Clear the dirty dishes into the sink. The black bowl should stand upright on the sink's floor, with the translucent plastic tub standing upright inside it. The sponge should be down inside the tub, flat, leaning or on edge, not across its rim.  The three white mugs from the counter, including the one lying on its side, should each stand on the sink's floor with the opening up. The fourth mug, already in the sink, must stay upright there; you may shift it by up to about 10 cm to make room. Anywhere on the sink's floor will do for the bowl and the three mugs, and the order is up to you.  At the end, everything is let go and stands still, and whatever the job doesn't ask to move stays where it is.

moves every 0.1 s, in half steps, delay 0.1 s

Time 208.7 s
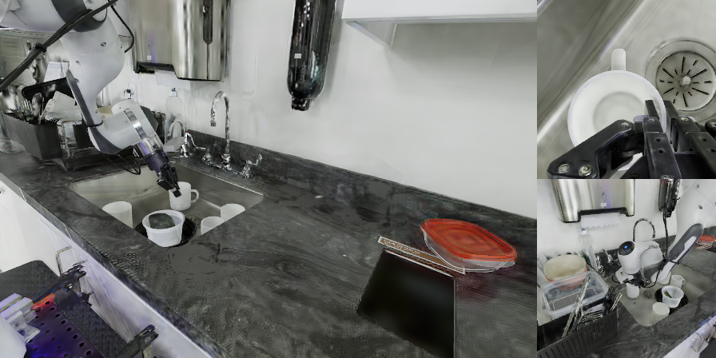C521 R428606476549587501503500400009e402473384

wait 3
R497498497
R497498497
R497498497
R497498497
R497498497
hold
hold
R502498496
R502498496
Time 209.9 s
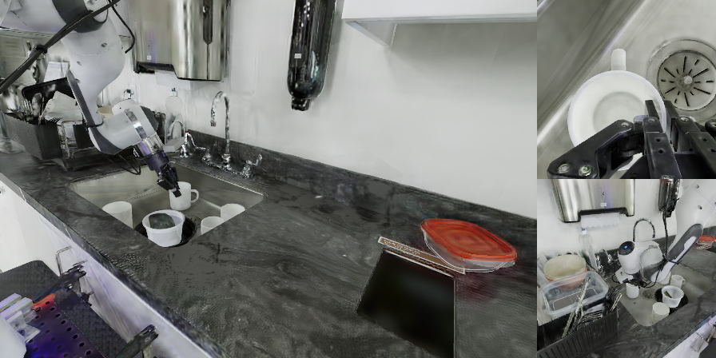C521 R428606477548588502503500400009e402473384

R502498496500500500527
R499498497500500500527
R499498497500500500527
R498500495498500499518
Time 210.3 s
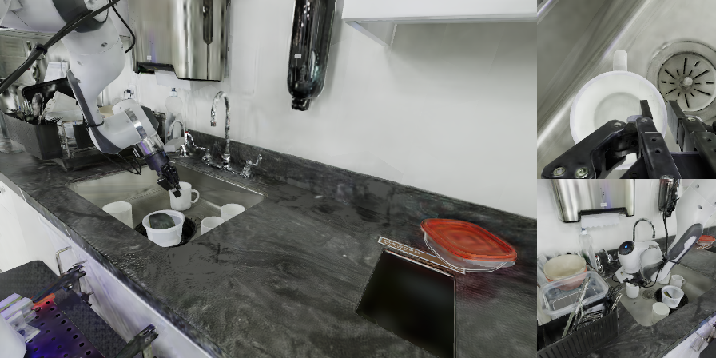C521 R428605477548587502503501400022e403473384

R499504493498500499510
R499504493
R499504493
R500502496
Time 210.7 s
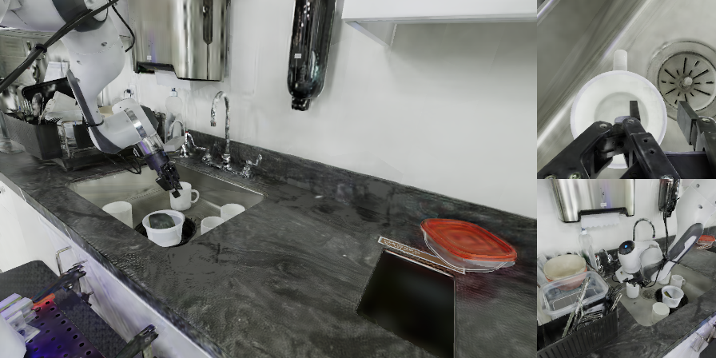C521 R428605477548588502503501400037e403473384

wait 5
R485472500
R468442499
R455410489
R445388476
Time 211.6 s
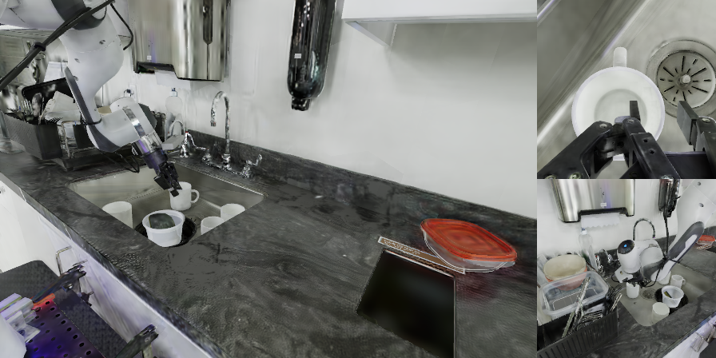C521 R426602477549587502503500400037e402471383

R447380448499502502520
R449378423498502504520
R454382401498504504537
R457386389498504504528
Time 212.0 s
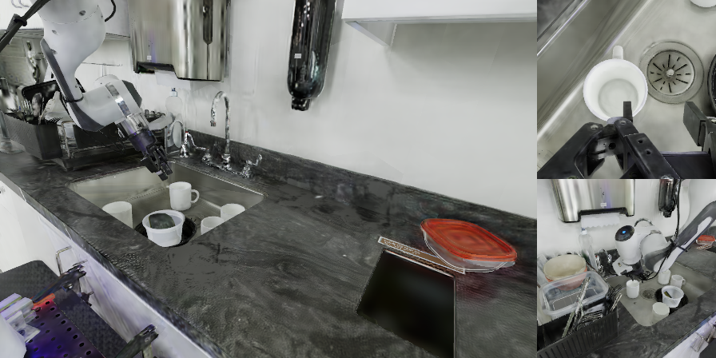C521 R419586473550587503504501400052e400461374

R459390379498504504529
R461392376498504505521
R463398376498504505513
R465400382498504505500
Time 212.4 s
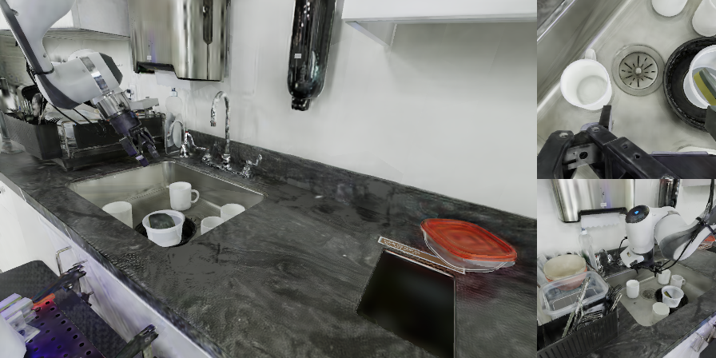C521 R413570459551586503504501400083e399448359

R475430413498502505500
R483460444499502506500
R491484472499500506500
R493500486498502505500
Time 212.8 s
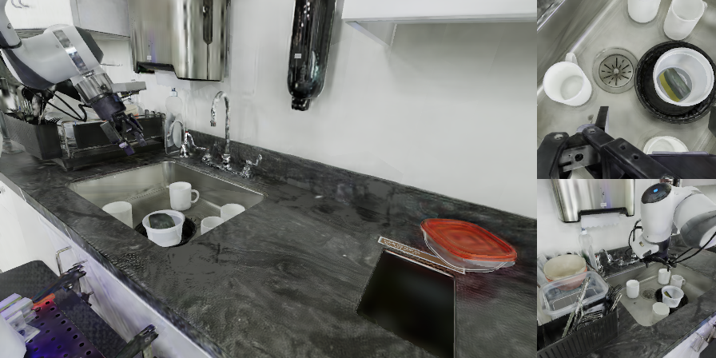C521 R411559447551586503503501400086e398441346

R491506496497502507500
R491504500497502507500
R492502503
R495500507
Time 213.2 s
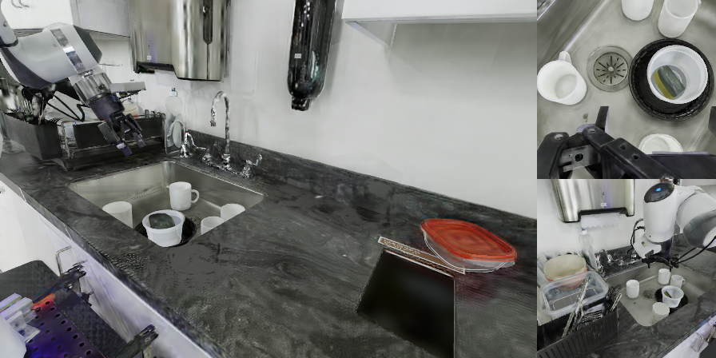C521 R410559445550587501502501400086e399440344

R499498508
R500498509
R502498510
R501500507
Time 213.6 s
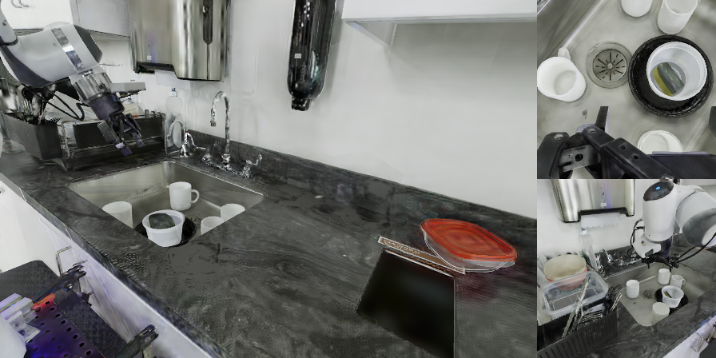C521 R409559446548588501502500400086e399440344

R500502504
R501504503
R499504502
R499504502
R499504502
hold
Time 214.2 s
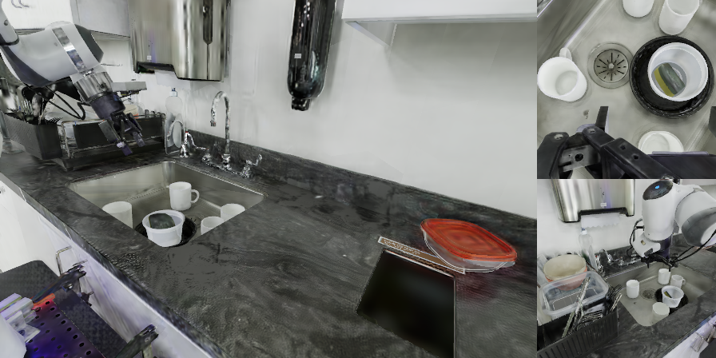C521 R410559446548588501502500400086e399440345

hold
hold
hold
hold
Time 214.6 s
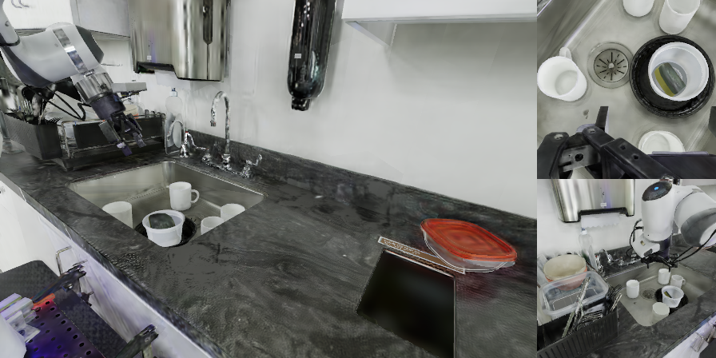C521 R410559446548588501502500400086e399440345

hold
hold
hold
hold
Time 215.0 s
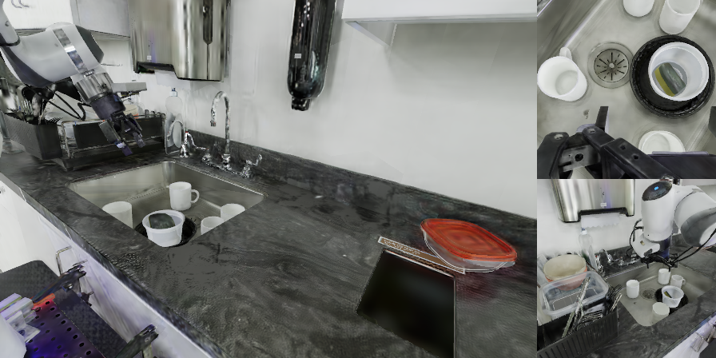C521 R410559446548588501502500400086e399440345

hold
hold
hold
hold
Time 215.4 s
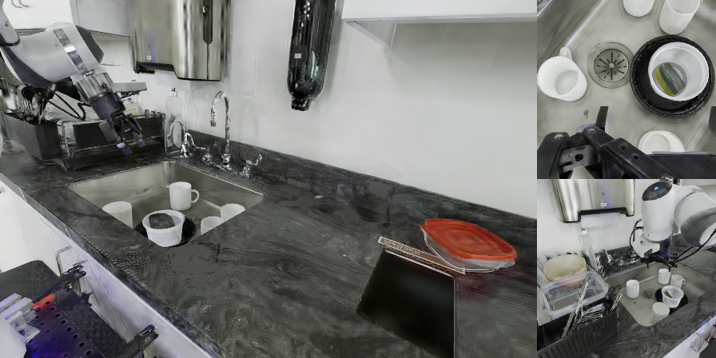C521 R410559446548588501502500400086e399440345

hold
hold
hold
hold
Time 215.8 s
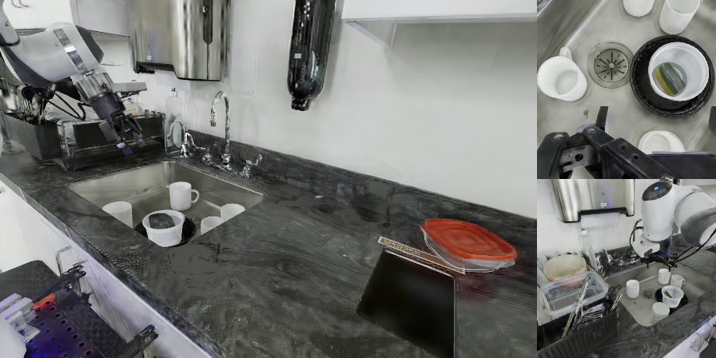C521 R410559446548588501502500400086e399440345

done
